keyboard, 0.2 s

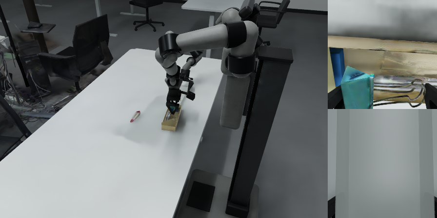R 109 850 1381, -17 87 -47, -94 0 33, 75. L 49 807 1133, 0 100 0, -15 0 -99, 74. Camera 870, 0 58 81, 100 0 0

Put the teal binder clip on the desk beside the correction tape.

R> x7 L> a7 r1 w7 q1 l1 x10
